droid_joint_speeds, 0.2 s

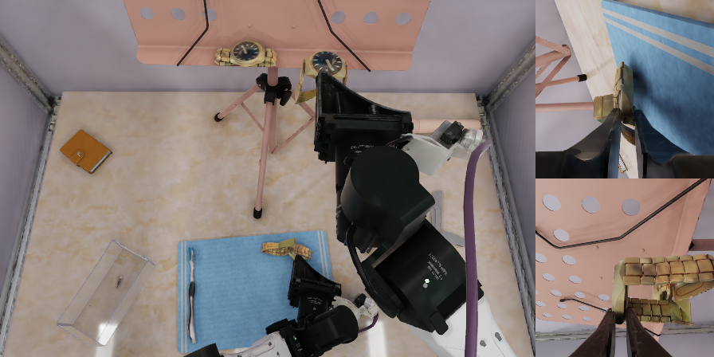R joints 37 97 115 -22 41 90, 443 -80 516, 100 -7 -5, -5 -1 -100, 11. L joints -66 130 70 16 -47 58, 321 -75 32, 87 -17 -47, -45 13 -88, 11. Camera 148 -6 929, 38 0 -92, 0 -100 -1

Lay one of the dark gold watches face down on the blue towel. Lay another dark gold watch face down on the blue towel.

[0.00, 0.00, 0.00, 0.00, 0.00, 0.00, 1.00, 0.00, 0.00, 0.00, -0.02, 0.00, 0.01, 1.00]
